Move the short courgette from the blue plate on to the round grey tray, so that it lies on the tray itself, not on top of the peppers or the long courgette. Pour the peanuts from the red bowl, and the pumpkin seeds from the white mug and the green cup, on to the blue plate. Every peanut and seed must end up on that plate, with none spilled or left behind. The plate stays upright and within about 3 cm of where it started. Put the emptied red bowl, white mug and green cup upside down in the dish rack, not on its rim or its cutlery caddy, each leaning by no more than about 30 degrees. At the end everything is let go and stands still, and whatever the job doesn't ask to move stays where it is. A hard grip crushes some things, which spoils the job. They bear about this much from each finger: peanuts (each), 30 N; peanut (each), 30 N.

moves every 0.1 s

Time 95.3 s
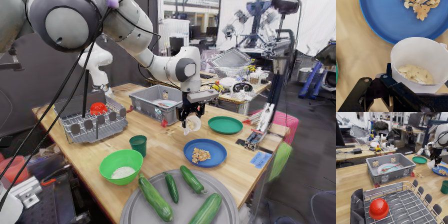C525 R523604426502600493410499457071e443490355

R510521481539500516490
R509516482540500516490
R507510486539500515490
R504502495534500512490
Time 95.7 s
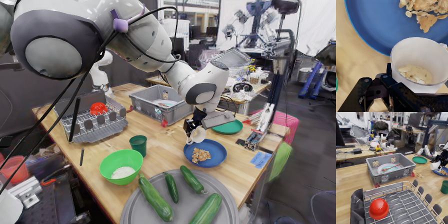C525 R526611417481593532410497458071e452497333

R502496503530500510490
R501492508526500508490
R501489509523499507490
R502488506521499507490
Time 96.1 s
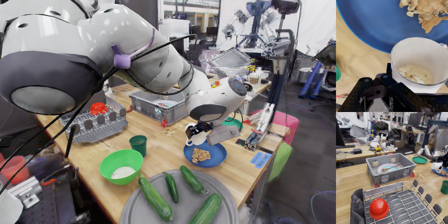C525 R526611417473580554409498458071e456504321

R504488502521499507490
R505489500521500507490
R506489498522500508490
R506490497522500508490
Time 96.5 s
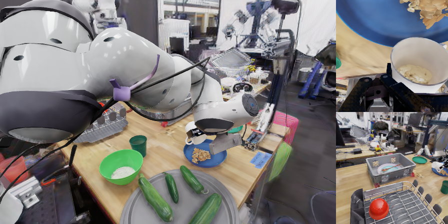C525 R526609416467569565410498457071e457511316

R507490497522500508490
R508490498520501507490
R508491498519501506490
R507491499515501504490
